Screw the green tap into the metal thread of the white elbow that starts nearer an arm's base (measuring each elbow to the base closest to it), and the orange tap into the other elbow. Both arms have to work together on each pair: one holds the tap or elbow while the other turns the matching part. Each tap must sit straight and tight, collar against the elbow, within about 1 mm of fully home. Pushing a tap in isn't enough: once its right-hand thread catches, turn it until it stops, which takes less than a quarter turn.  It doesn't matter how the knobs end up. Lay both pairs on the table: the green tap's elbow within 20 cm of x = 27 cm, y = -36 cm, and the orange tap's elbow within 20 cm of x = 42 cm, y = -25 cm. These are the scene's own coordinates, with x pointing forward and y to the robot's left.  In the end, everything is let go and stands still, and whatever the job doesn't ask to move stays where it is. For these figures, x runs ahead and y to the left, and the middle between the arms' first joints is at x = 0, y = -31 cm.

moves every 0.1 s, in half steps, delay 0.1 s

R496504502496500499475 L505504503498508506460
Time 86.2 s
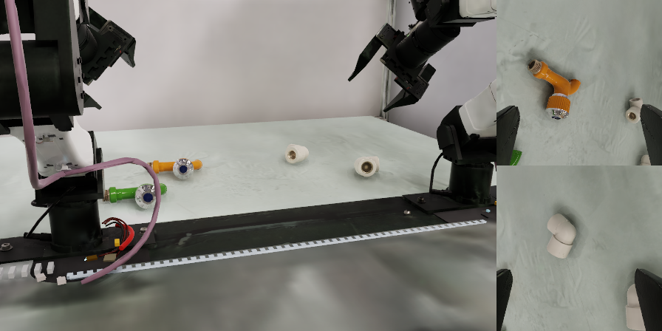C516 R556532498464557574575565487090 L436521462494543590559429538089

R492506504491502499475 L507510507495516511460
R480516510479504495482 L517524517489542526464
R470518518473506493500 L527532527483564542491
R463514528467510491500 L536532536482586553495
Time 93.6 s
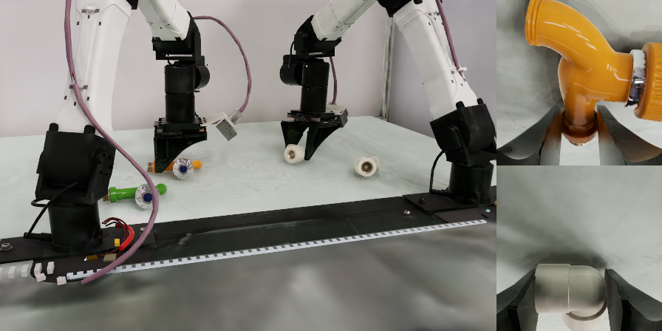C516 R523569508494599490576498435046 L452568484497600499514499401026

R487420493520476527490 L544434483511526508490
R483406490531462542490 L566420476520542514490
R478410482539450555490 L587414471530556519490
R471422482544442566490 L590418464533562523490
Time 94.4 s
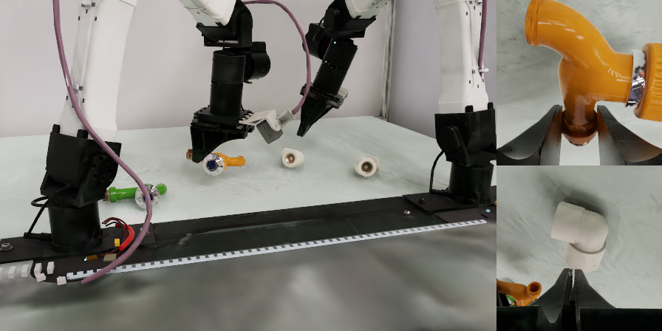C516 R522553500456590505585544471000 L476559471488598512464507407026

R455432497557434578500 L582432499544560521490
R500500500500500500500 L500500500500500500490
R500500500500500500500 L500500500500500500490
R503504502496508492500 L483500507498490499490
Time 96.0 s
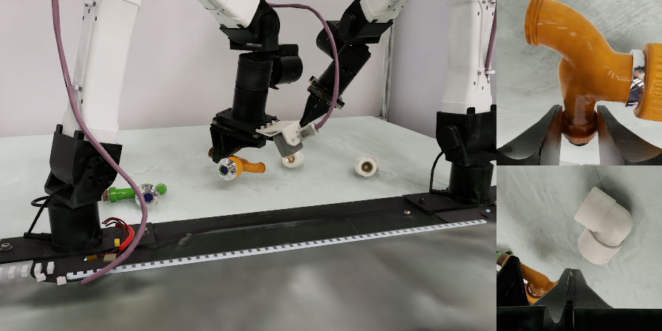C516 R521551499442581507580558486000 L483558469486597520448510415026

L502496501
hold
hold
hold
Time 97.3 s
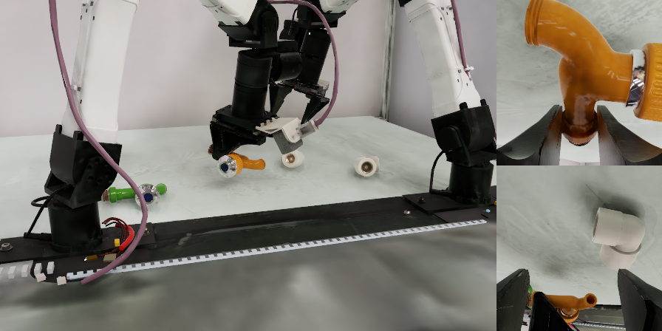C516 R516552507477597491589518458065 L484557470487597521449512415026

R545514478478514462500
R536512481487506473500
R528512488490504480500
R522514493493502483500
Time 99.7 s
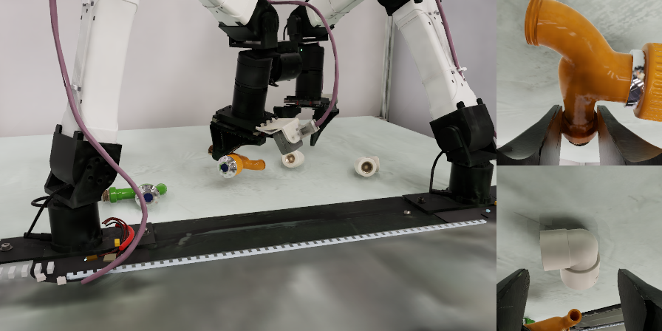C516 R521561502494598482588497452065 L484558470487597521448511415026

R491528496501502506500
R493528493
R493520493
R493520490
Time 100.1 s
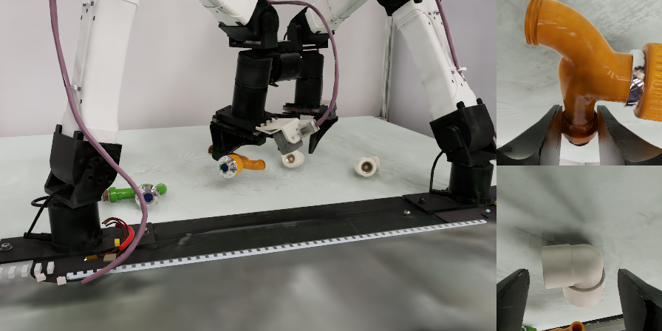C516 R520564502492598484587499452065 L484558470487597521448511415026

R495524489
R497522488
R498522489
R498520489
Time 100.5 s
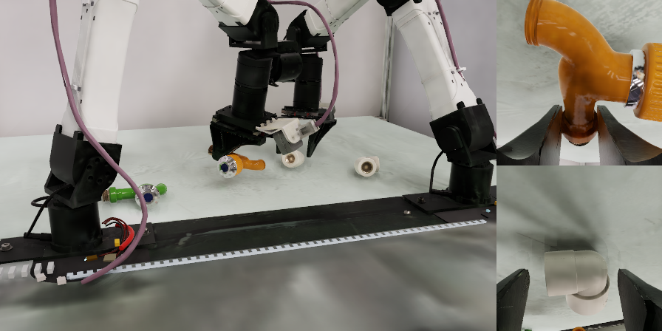C516 R520566502492599485587500452065 L484558470487597521448511415026

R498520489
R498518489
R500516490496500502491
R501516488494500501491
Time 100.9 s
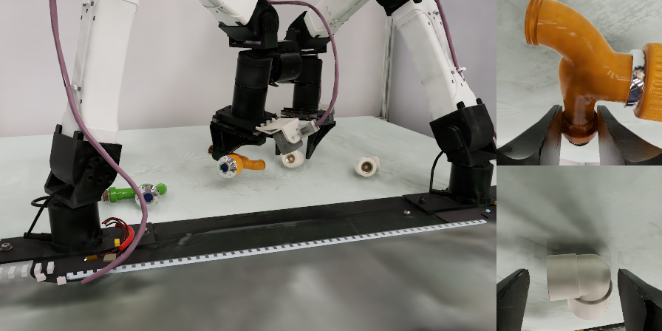C516 R519566502491599486587501452063 L484558470487597521448511415026

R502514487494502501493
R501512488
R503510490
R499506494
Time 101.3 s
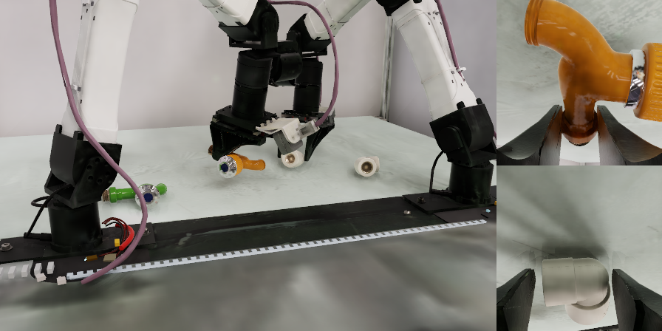C516 R520568500491598484587500451056 L484558470487597521448511415026

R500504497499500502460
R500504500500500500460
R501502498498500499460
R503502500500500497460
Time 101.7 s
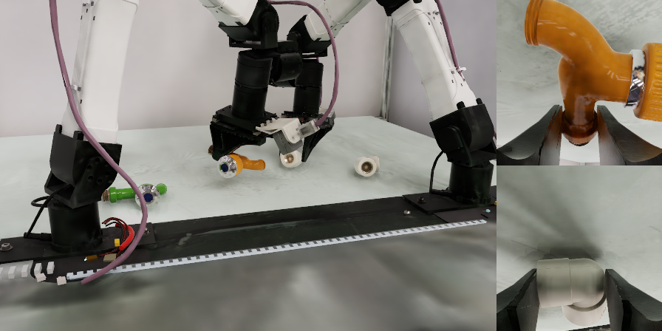C516 R519568500490598484587500451046 L484558470487597521448511415026

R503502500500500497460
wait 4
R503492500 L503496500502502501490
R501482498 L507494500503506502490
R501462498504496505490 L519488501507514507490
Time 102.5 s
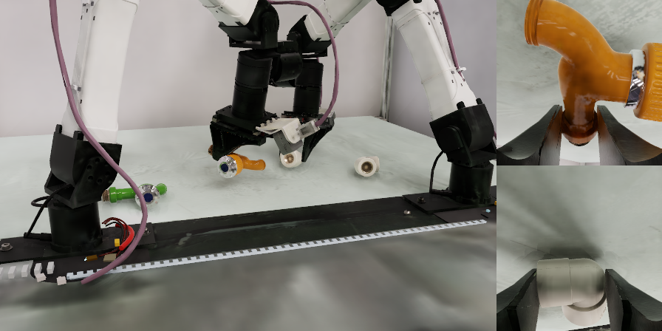C516 R519568500491598483587500451046 L484558469487597521448511415026

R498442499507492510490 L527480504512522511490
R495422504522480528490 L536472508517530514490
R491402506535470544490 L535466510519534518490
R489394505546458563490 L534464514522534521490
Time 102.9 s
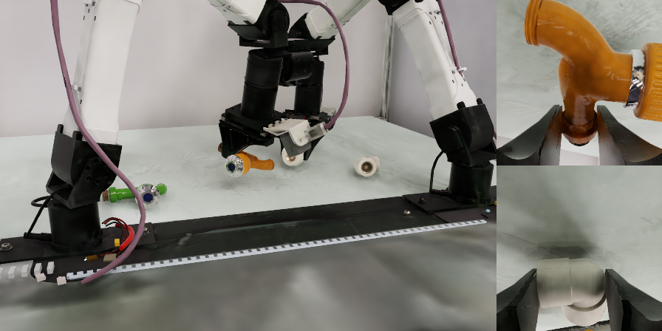C516 R520564498488598485589504455046 L490555468487595527438513423026

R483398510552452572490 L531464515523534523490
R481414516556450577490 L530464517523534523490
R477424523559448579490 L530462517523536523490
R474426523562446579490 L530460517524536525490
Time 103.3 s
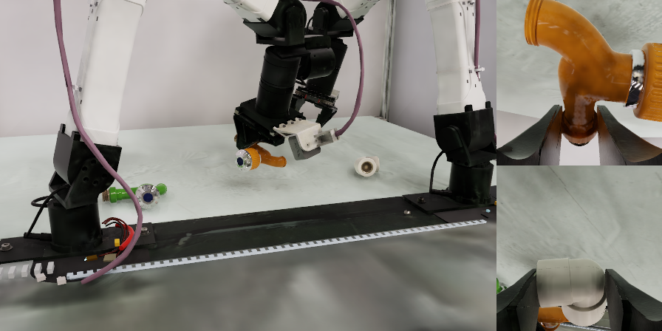C516 R521554495462592498590536475046 L496552469485591538425514436026

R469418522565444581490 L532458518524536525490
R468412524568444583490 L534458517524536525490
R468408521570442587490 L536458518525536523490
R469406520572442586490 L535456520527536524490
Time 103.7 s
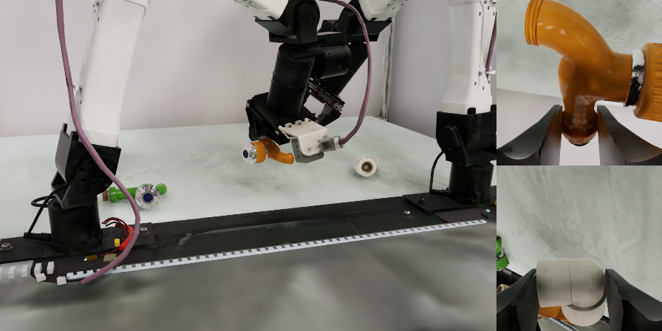C516 R520549495435576504576565502046 L502548469484587548414511451026

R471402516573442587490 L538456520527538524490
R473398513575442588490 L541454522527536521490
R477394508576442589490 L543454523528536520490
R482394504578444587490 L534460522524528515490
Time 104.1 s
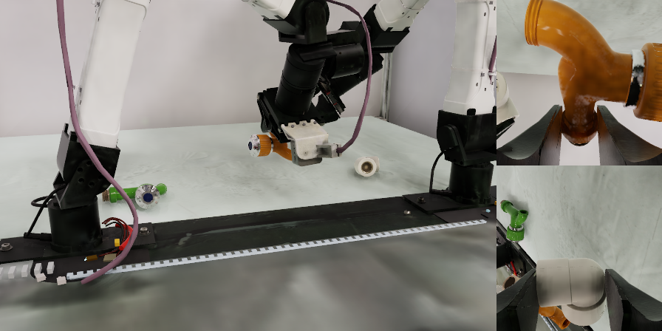C516 R518543496413549502547583530046 L507544469486581557405506468026

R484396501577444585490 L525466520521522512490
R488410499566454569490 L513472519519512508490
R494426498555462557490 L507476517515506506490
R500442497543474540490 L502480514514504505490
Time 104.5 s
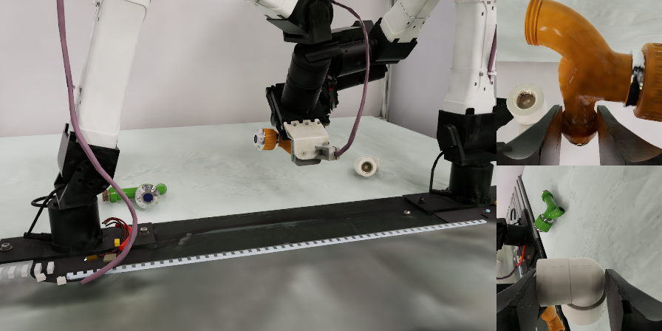C516 R515535497403521493514582555046 L510542470488578561403504476026

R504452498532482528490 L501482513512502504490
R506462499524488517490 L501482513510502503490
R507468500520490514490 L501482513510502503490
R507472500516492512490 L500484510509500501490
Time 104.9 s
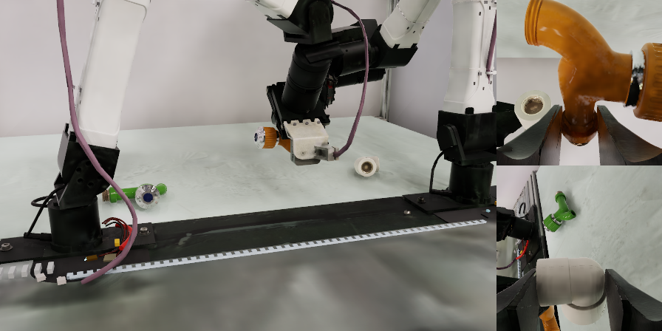C516 R514532496402514489505580560046 L510541471488577563403503477026

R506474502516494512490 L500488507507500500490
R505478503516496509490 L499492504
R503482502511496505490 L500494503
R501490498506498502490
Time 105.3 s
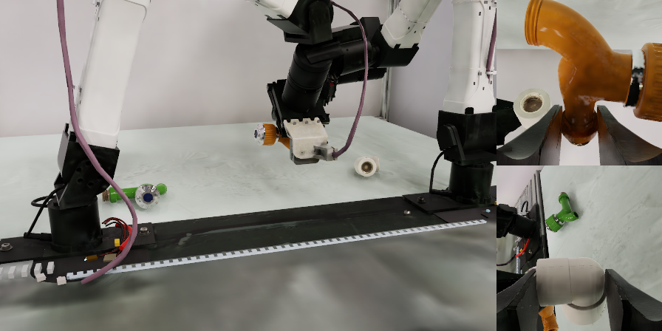C516 R515530497401511487500576564046 L511540472487575565403503478026

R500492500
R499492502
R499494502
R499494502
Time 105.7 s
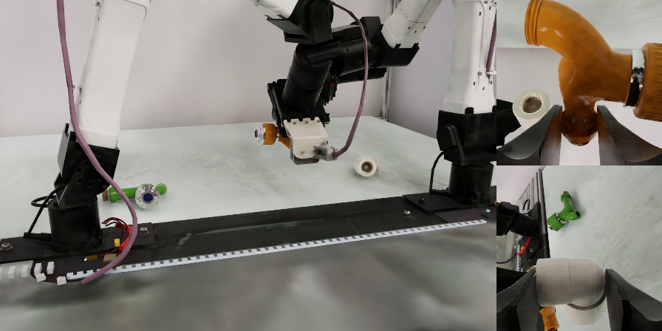C516 R515530496401510487499576565046 L511540472487574566403503478026

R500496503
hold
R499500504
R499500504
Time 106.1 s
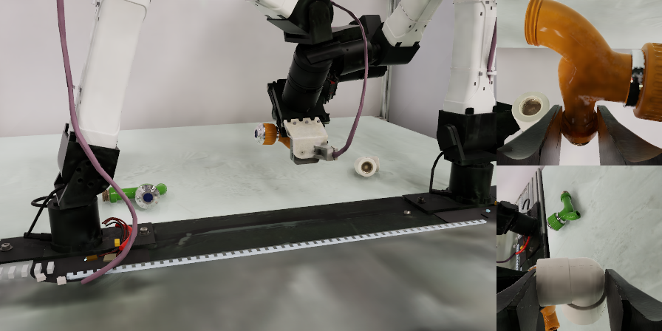C516 R515529496401511486499575566046 L511540472487574566403503478026

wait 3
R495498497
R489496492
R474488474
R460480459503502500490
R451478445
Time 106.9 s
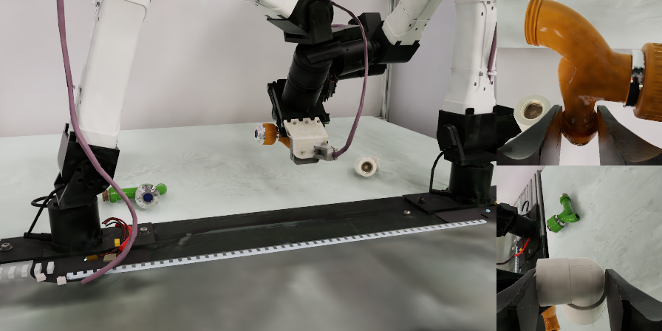C516 R513527495401511487499574567046 L511540472487574566403503478026

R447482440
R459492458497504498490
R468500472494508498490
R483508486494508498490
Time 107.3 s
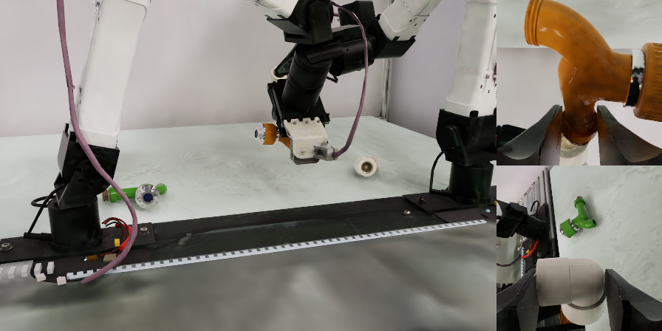C516 R507522487402510485497572570046 L511540472487574566403503478026

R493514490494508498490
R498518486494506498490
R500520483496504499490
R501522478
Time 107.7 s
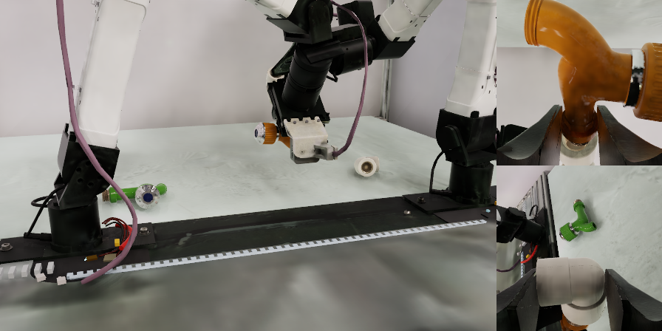C516 R506523486401511487499573569046 L511540472488574566403503478026

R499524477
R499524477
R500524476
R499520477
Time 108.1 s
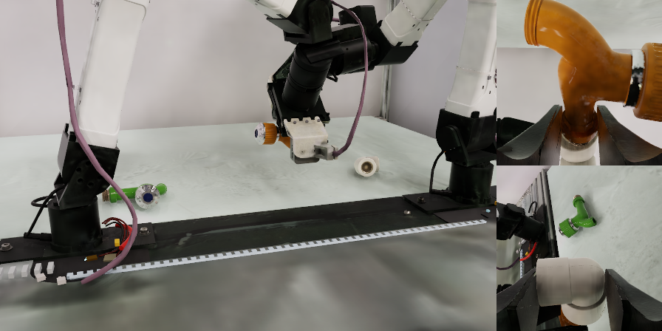C516 R507526484401511487499573569046 L511540471488575565403503478026

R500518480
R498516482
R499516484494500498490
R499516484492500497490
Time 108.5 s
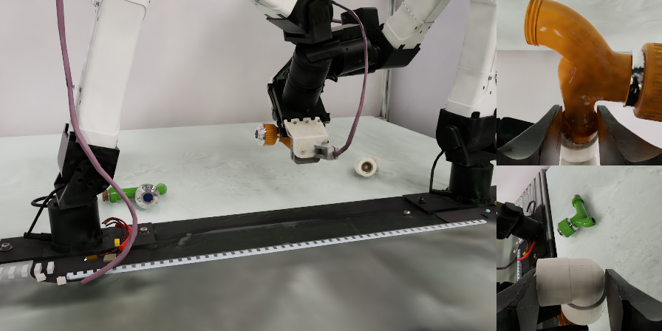C516 R507526484401510488499571570046 L511540471488575565403503478026

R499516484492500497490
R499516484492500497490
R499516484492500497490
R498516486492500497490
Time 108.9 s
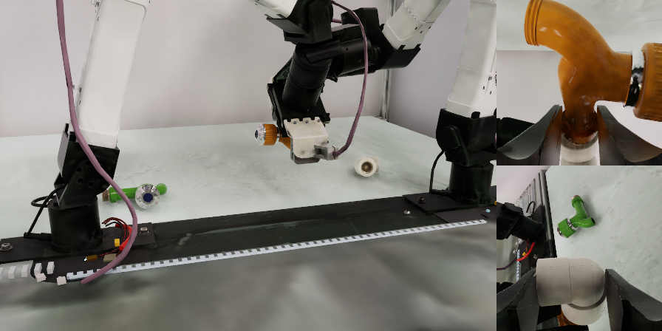C516 R507526483401510488499571570046 L511540471488576564403503478026

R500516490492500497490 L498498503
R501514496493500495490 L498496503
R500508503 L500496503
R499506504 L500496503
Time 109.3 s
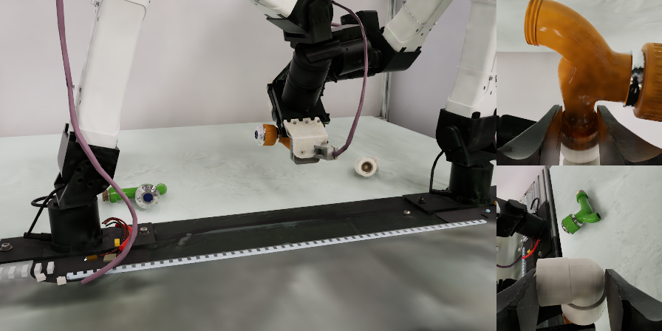C516 R507527481401510487499573568046 L511541471488576564403503478026

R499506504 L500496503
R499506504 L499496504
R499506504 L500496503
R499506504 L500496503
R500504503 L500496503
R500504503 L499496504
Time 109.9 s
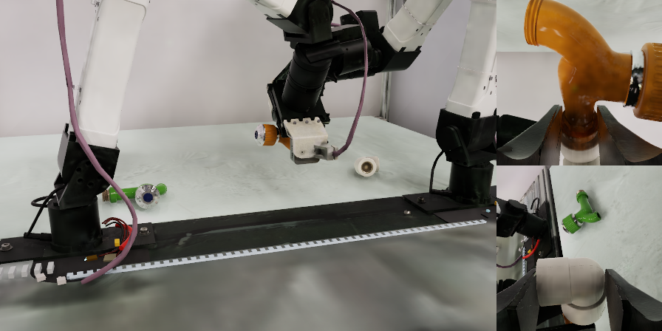C516 R507527481401511487499574567046 L511541471488576564403503478026

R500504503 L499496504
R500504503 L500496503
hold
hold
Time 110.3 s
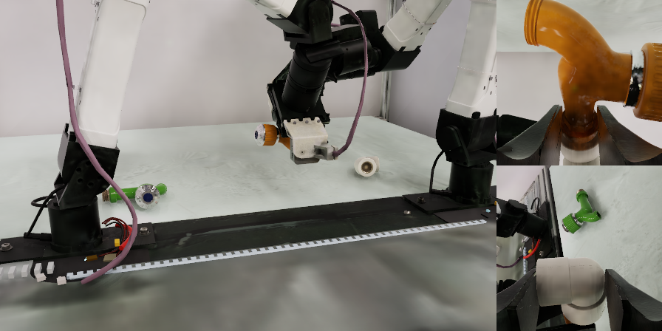C516 R507527481401511487499574567046 L511541471488576564403503478026

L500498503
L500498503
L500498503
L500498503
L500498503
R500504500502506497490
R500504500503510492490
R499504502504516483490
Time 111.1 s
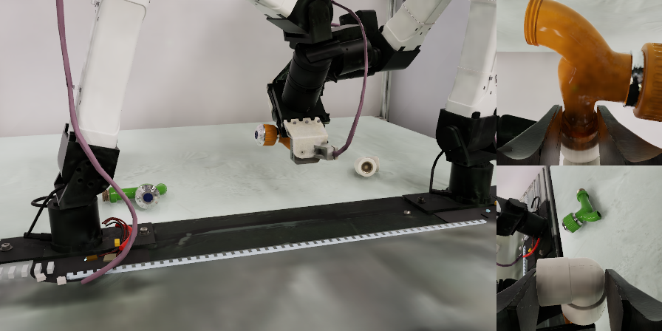C516 R507527481402511487499573568046 L511541471488576564403503478026

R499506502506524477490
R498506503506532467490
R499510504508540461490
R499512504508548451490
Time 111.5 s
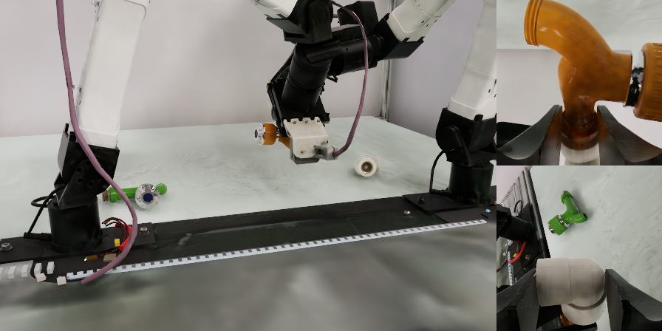C516 R506527481402522498514569571046 L510540472487574566403503477026

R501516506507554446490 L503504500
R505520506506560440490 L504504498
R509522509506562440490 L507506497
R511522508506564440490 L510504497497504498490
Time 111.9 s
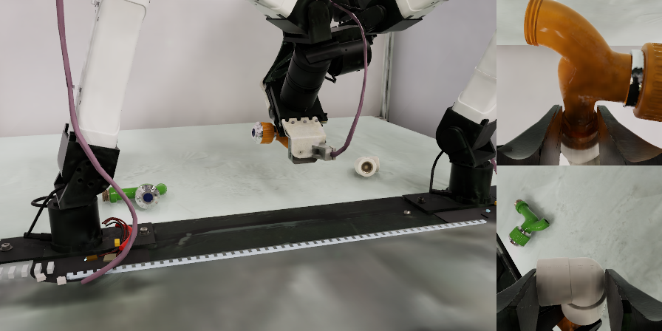C516 R504527482413544523546555570046 L509540472485574566403502476026

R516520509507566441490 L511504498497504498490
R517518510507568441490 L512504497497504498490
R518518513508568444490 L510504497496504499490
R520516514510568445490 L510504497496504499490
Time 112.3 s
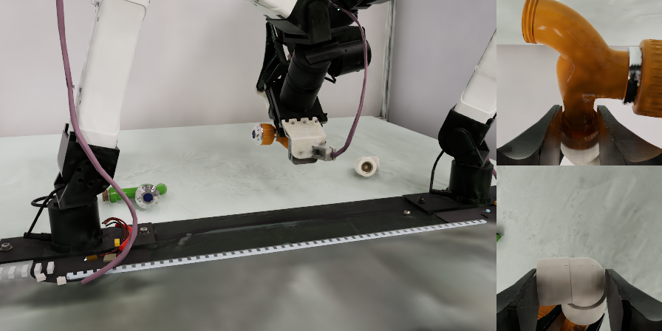C516 R503528482438564546575531558046 L509540472486574566403503475026

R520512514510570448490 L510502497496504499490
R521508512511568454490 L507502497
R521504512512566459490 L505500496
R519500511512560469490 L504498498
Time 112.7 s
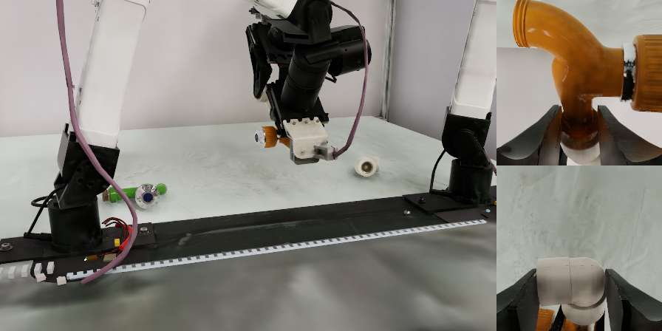C516 R504530483472574561592502539046 L510540472487575565403504476027

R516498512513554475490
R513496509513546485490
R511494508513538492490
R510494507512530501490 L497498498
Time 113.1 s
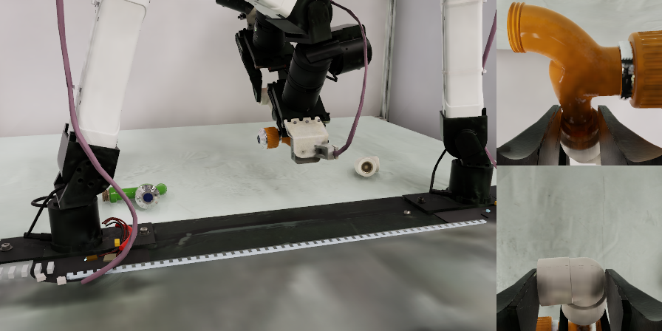C516 R505530484495574567596484524046 L511540472489575565403504478027

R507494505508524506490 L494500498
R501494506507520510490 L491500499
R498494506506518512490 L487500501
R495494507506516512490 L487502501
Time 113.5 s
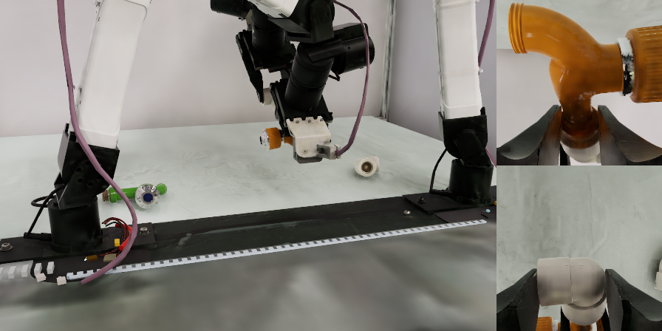C516 R506530483500573568596481520046 L512540471489575565402504479027

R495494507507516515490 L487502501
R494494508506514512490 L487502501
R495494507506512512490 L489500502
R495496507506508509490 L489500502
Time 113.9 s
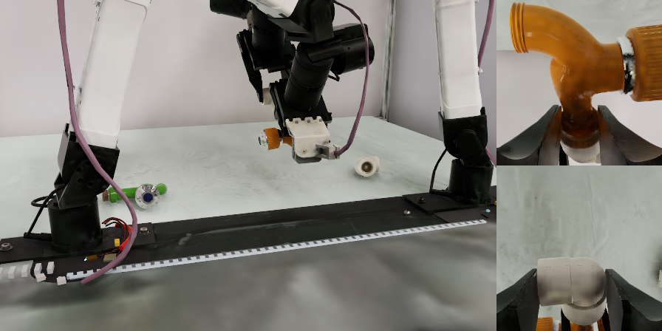C516 R506530483501572569597483517046 L512540471488575565402503479027

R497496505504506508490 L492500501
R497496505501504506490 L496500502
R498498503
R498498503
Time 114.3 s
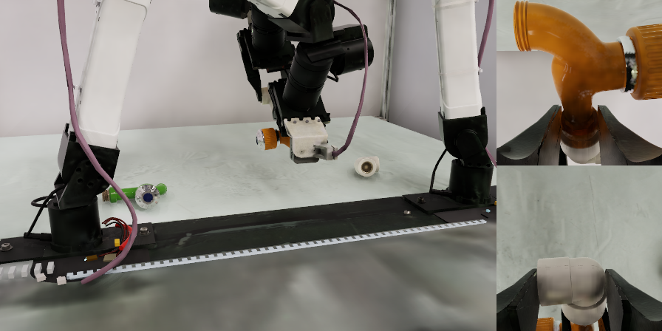C516 R506530483501571570598485515046 L511540471487575565402501479027

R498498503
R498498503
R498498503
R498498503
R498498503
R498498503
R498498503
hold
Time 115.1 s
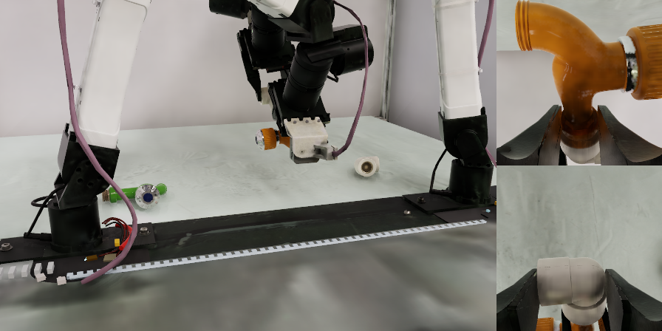C516 R506530483501571570598485514046 L511540471487575565402502478027

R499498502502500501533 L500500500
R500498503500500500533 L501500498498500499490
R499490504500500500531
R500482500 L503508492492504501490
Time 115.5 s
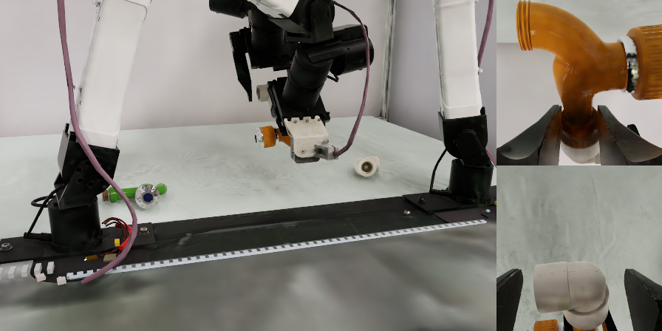C516 R506530485501571570599488512077 L510539472486573567403504476027

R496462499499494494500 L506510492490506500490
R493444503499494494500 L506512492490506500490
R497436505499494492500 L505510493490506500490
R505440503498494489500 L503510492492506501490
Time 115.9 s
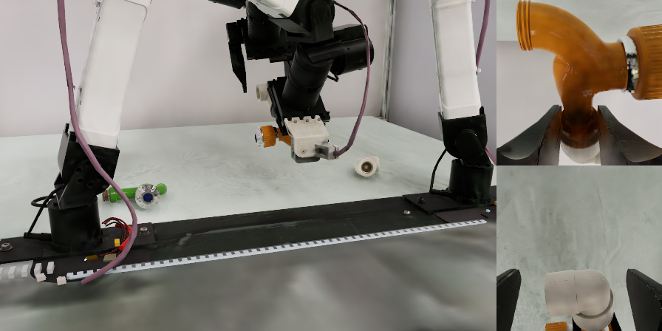C516 R502523487499570571599492510077 L510539472486573567403504476027

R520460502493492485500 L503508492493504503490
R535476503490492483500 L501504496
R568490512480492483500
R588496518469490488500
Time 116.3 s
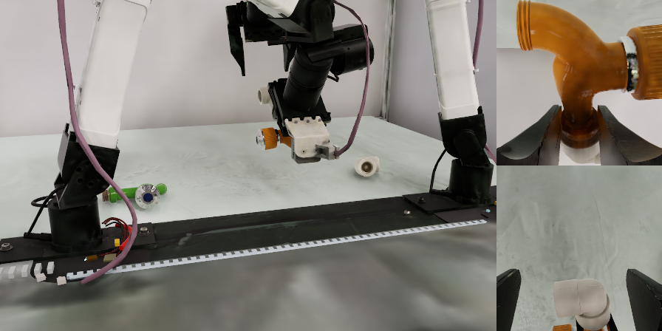C516 R505519491502571571599490507077 L511540471487575565403503477027

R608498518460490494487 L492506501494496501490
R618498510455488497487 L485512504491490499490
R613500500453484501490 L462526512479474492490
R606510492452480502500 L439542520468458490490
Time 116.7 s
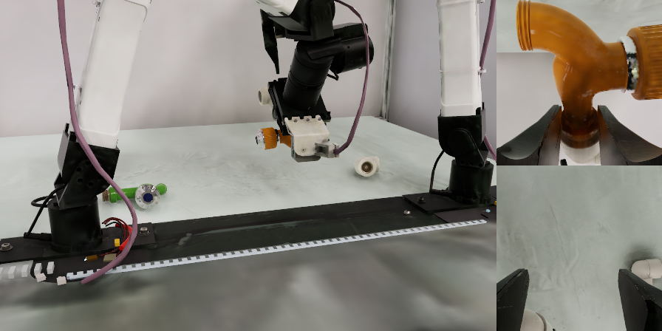C516 R523519500507580559600490500065 L510540471487577562403503476027

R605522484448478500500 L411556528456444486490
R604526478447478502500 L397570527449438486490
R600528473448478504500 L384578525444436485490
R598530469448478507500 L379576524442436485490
